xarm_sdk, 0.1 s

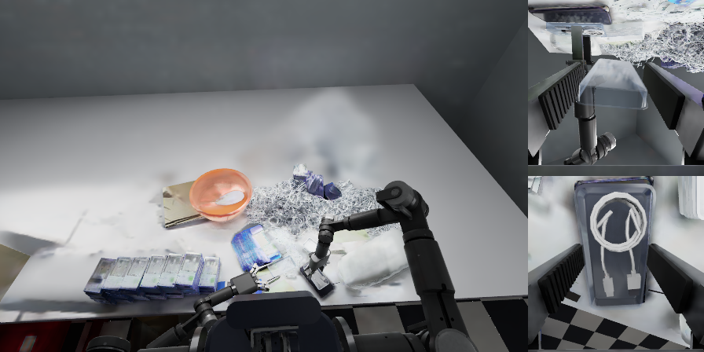R 406 -239 43, 0 -1 -100, 46 -89 1, 61. L 396 -44 119, 44 -87 -22, 89 45 -1, 58. Camera -88 20 1280, 67 -3 -74, -6 -100 -1
right.set_servo_cartesian([405.6, -238.9, 43.0, 179.3, 0.5, 27.2])
right.set_gripper_position(698)
left.set_servo_cartesian([395.6, -44.4, 119.2, -177.0, 77.3, 119.6])
left.set_gripper_position(655)

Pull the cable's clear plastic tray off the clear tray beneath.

right.set_servo_cartesian([404.4, -239.4, 40.8, 179.3, 0.4, 29.8])
right.set_gripper_position(573)
left.set_servo_cartesian([395.6, -44.4, 119.1, -176.6, 77.2, 120.1])
left.set_gripper_position(481)
